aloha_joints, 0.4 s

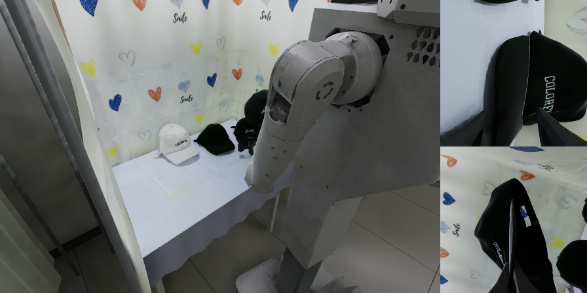R joints 28 -22 16 115 -94 24 19, 447 -184 285, 97 4 24, 24 -16 -96, 4. L joints 14 0 -44 -57 110 -23 3, 635 -117 29, 91 -22 -36, 35 -9 93, 47. Torso joints -186. Base. Camera -351 599 826, 73 -38 -56, -46 -89 0
[0.252, -0.008, -0.759, -0.994, 1.918, -0.402, 0.049, 0.52, 0.483, -0.389, 0.285, 2.008, -1.647, 0.425, 0.328, 0.05, -0.186, 0.000, 0.000, 0.000]

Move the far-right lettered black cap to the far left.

[0.316, -0.043, -0.756, -0.898, 1.963, -0.383, 0.074, 0.54, 0.483, -0.389, 0.285, 2.008, -1.647, 0.425, 0.328, 0.00, -0.186, 0.000, 0.000, 0.000]
